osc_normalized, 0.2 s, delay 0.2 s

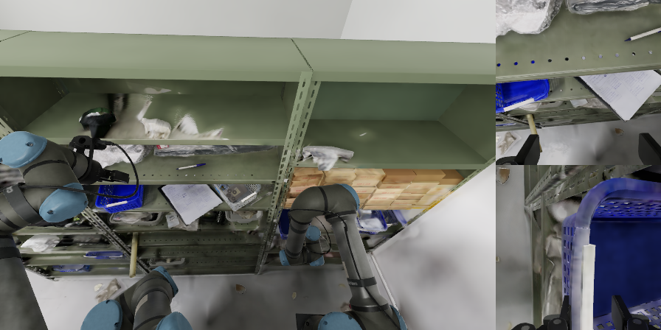R 550 -394 112, 42 4 -91, 90 10 43, 38. L 373 406 811, 49 -1 -87, -1 -100 0, 88. Camera -61 -56 1361, 70 0 -72, 4 -100 3

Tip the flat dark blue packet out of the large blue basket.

[0.021, 0.002, -0.049, 0.000, 0.000, 0.000, 0.23, 0.000, 0.000, 0.000, 0.000, 0.000, 0.000, -1.00]
